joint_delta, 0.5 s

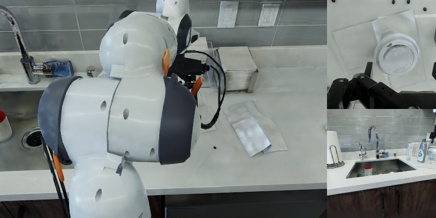R joints -13 2 -16 -114 1 118 -10, 500 -280 183, 1 -1 -100, 34 94 -1, 88. Camera -201 -6 862, 66 -23 -72, -33 -94 0

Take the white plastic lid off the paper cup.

R493526499542510472488500
